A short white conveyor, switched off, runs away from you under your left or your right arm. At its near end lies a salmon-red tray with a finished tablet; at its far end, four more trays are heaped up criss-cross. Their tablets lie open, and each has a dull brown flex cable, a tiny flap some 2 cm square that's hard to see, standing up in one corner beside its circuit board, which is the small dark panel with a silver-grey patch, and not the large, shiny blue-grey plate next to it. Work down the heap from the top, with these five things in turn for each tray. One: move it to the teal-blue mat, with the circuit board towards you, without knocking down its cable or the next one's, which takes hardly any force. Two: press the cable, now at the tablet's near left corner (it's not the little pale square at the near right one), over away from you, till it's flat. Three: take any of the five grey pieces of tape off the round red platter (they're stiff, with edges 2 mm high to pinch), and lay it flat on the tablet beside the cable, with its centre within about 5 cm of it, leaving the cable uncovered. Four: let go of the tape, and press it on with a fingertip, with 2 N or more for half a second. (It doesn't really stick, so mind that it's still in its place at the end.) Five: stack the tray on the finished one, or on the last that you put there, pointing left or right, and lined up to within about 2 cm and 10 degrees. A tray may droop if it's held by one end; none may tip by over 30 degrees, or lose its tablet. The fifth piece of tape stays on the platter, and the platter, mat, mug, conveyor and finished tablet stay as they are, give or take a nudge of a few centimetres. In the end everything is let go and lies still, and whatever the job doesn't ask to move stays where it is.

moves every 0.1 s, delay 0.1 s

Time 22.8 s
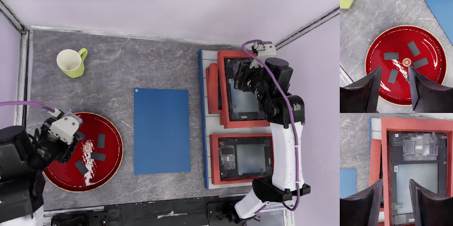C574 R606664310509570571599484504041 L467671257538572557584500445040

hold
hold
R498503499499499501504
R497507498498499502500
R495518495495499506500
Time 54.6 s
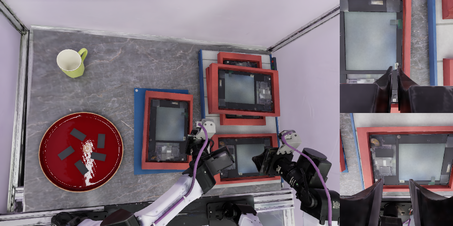C574 R626672237499587549600501502040 L567697256503570571600497498004

L465500476494498503500
L465497476494498502500
L458494471494497501500
L465489477496497500500
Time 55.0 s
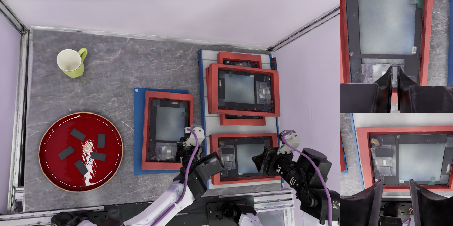C574 R626672237499587549600501502040 L557701248500576565600501499004

L465488476496497500500
L464492475495498501500
L459498470493498502500
L464497474494498502500
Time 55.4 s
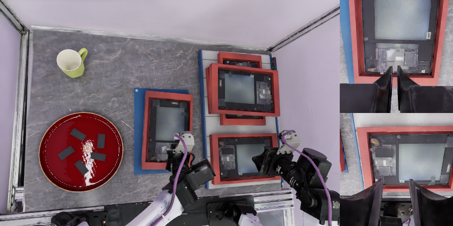C574 R626672237499587549600501502040 L548699241500579561600499500004

L469495478496498502500
L473496481497498502500
L473499482496498503500
L475498483497498503500
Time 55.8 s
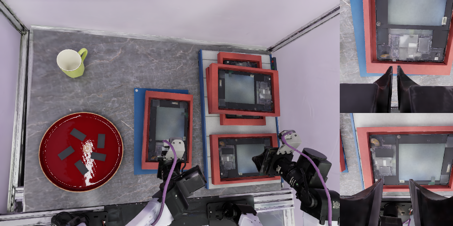C574 R626672237499587549600501502040 L541698234500583556600499501004

L478497486498498502500
L479497488498498502500
L481498490498499502500
L482498491499499503500
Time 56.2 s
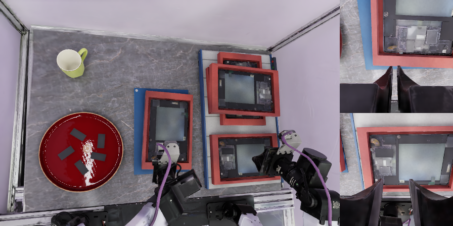C574 R626672237499587549600501502040 L538698231500584554600499501004

L482499491499499503500
L481499491499499503500
L483498493499498503500
L486498495
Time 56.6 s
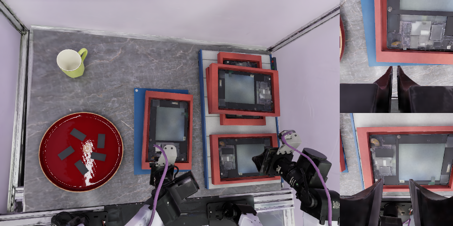C574 R626672237499587549600501502040 L535698229500585552600500501004

L488498497
L489498497
L490498498
L490498498
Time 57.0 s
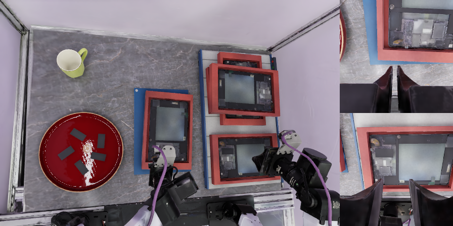C574 R626672237499587549600501502040 L535698228499586552600500501004

L491498498
L492498499
L494499500
L497500502
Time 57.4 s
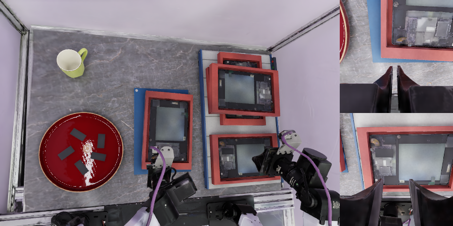C574 R626672237499587549600501502040 L533698227498586551600501502004

L499501502
L500501502
hold
hold
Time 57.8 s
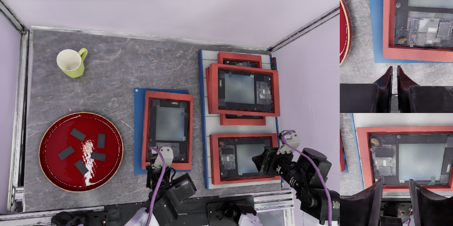C574 R626672237499587549600501502040 L532697227497585552600502503004

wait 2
L503506500500501500500
L505512500500502500500
L511523501500504499500
L517533502500505499500
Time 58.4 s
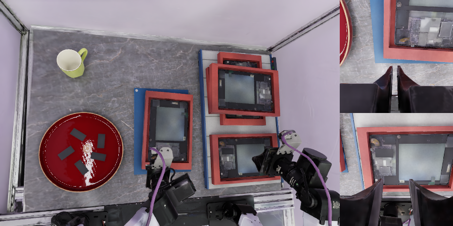C574 R626672237499587549600501502040 L532699227497585552600503502004

L520539504500505499500
L520541506500506499500
L517533511501505498500
L515524516501504497500
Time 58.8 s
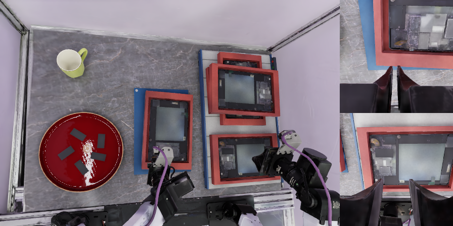C574 R626672237499587549600501502040 L534710227496586552600505499004

L513514521501503496500
L511510524500502497500
L507508525
L507508522499502498500
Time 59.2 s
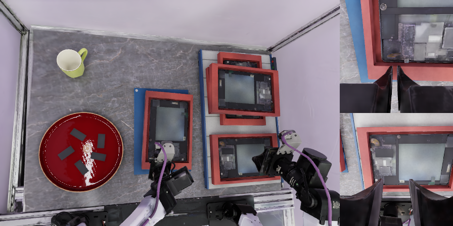C574 R626672237499587549600501502040 L536715231498585553600504498004

L510504518499503497500
L511503513499503496500
L510504512499502496500
L510507512499501497500
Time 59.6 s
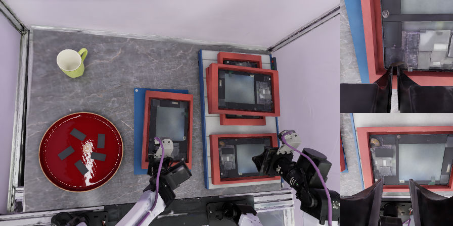C574 R626672237499587549600501502040 L535718234497585552600505497004

L509507512499501497500
L508509511498500497500
L507511509498500498500
L507511509498500498500
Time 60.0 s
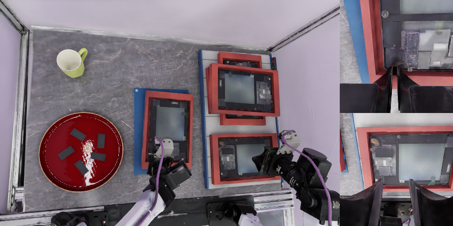C574 R626672237499587549600501502040 L535718234497585552600506496004

L507511509498500498500
L507511509498500498500
L507511509498500498500
L507511509498500498500
L507511509498500498500
L507511509498500498500
L507511509498500498500
L507511509498500498500
L507511509498500498500
L507511509498500498500
L507511509498500498500
L507508509498500497500
L507506509498500497500
L507495508499500497500
L507485508
L503471508499500497500
L500459509498500497500
L489459510496501497540
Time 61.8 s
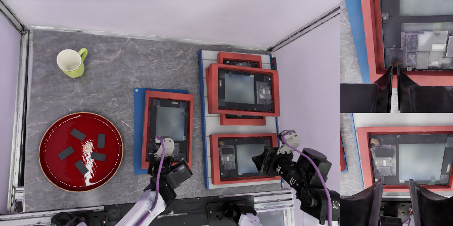C574 R626672237499587549600501502040 L536715234497586552600506496004

L480462510493501497540
L469475511490502498528
L464486512488503498500
L463493512486504498500
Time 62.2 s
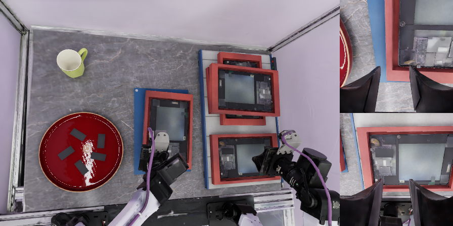C574 R626672237499587549600501502040 L528707238496588548600505499044

L462496511486505497500
L462498508485506497500
L463498507485506497500
L463499506485506497500
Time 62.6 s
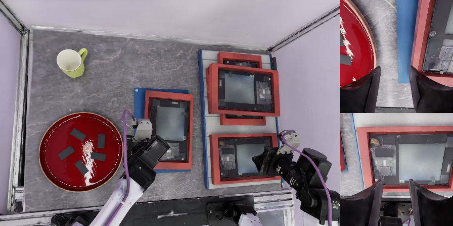C574 R626672237499587549600501502040 L515707243495593536600505500044

L463498507485506497500
L464498509485507496500
L466497511485507496500
L480498508489507496500
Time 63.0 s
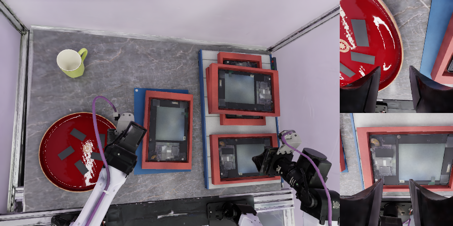C574 R626672237499587549600501502040 L500708246495597524600505500044

L483499507489506496500
L485498506490506496500
L484498509491505495500
L486498508493503496500
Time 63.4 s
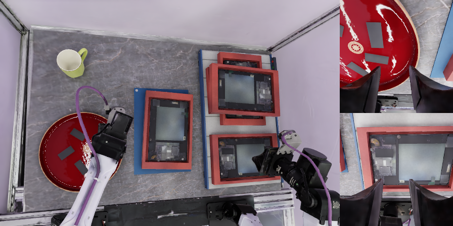C574 R626672237499587549600501502040 L493708247495599514600505497044

L489498505493503495500
L493497505494504495500
L493497507495503495500
L493497507495502496500
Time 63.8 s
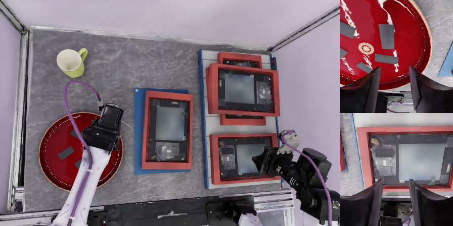C574 R626672237499587549600501502040 L488709249495599509600505496044

L494497506495502496500
L497497505496502495500
L496497505496502495500
L496497505496502495500
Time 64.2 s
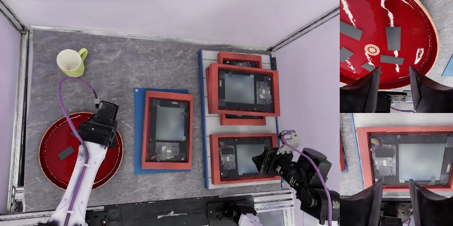C574 R626672237499587549600501502040 L485709250495600506600505496044

L497497506497502495500
L499498505498501495500
L502497503498501495500
L503497503498501495500
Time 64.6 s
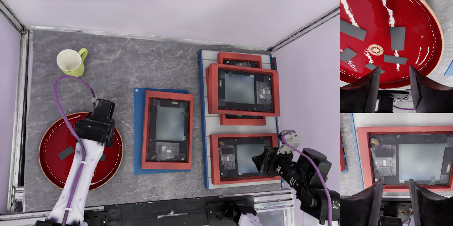C574 R626672237499587549600501502040 L483709250495600504600505495044

L503497504498501495500
L503497504499501495500
L503498504499501496500
L502499501
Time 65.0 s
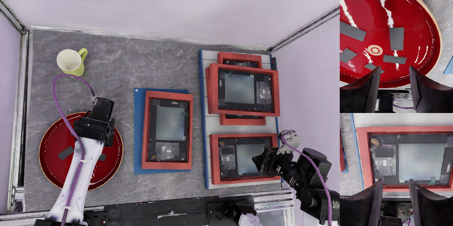C574 R626672237499587549600501502040 L483708251497600503600503495044

L502499501
hold
hold
hold
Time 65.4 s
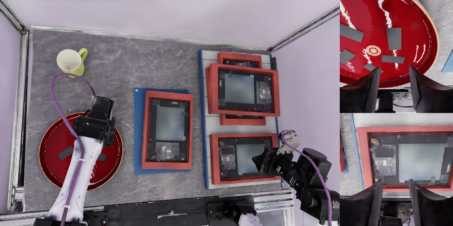C574 R626672237499587549600501502040 L484708251500600502600501494044

hold
L499505501
L499510502
L500521503
L500530503
L500530502
L499530500
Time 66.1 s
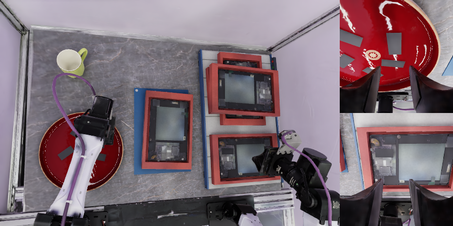C574 R626672237499587549600501502040 L484712252500600502600501494044

L499525501
L499523500
L499520499
L499519498
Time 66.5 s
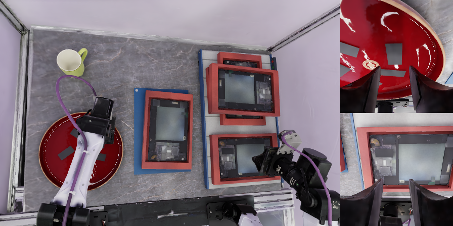C574 R626672237499587549600501502040 L484718252500600502600501494044

L499517498
L499517497
L499517496499499501500
L498515495
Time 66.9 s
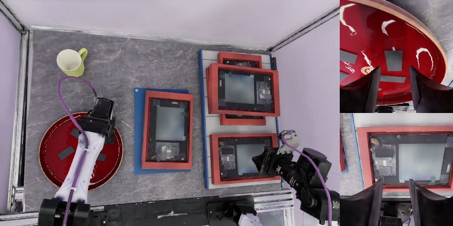C574 R626672237499587549600501502040 L484721253500600502600500494044

L498514495
L498513495
L498511495
L498510495
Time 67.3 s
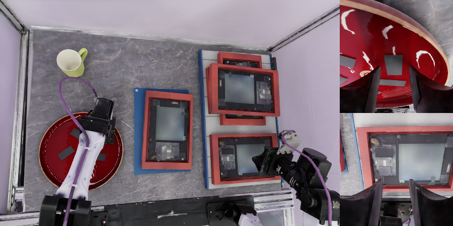C574 R626672237499587549600501502040 L484723253500600502600500494044

L498508494
L498508494
L498506495
L499505496
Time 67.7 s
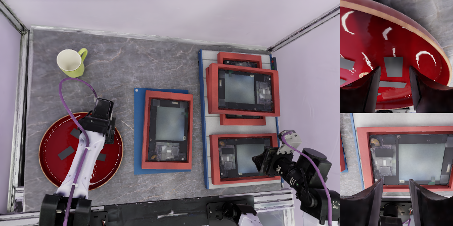C574 R626672237499587549600501502040 L484724253500600502600500494044

L499505496499500501474
L499505496499500501474
L498505496499500502482
L498505496499500502494
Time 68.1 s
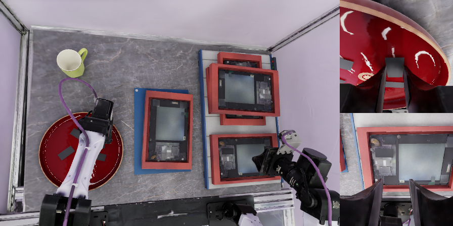C574 R626672237499587549600501502040 L485724252501600502600499495024

L498505496499500502494
L498505496499500502494
L498505496499500502504
L498505496
L498505496
L498505496
L498505496
L498505496
L498505496
L498505496
L498503497500500502500
L499501499
L500492500502500501500
L502482502503500500500
L503466503
L504450504504500499500
L510441504505500499500
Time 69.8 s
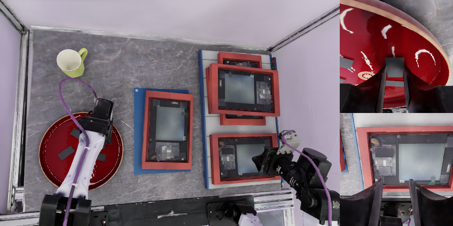C574 R626672237499587549600501502040 L484723252501600501600500495024

L515439502505500499500
L525452494503500499500
L534467488
L541479485
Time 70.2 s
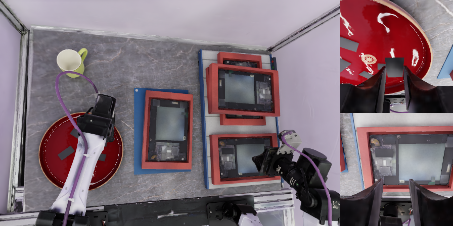C574 R626672237499587549600501502040 L488710254501600504600499494025

L544483486501498500500
L545483491502497500500
L545485493503496500500
L545488494502496500500
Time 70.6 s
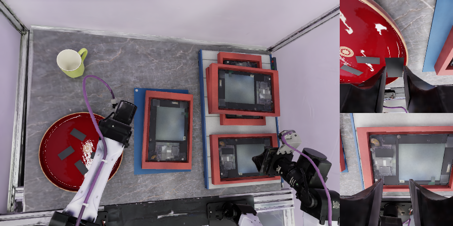C574 R626672237499587549600501502040 L501708249501600503600499492025

L544493492501496501500
L544495491500496501500
L544494491501496501500
L544493491501496501500
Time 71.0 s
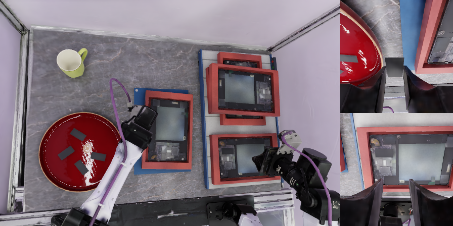C574 R626672237499587549600501502040 L514708247501600503600499493025

L544493492501496501500
L544493491501496501500
L543494491501497501500
L530493493501497501500
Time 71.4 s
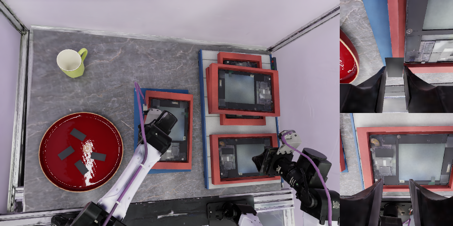C574 R626672237499587549600501502040 L528709244501600502600499494025

L527492493501497501500
L524492494501497502500
L525492494501497502500
L520493495
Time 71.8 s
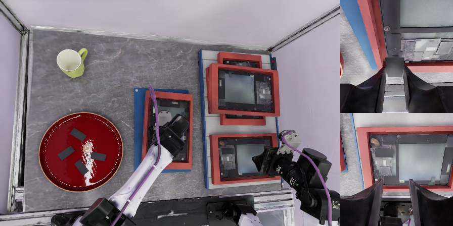C574 R626672237499587549600501502040 L536709243500600502600500495025

L517494493
L514493495
L514492496
L514492496
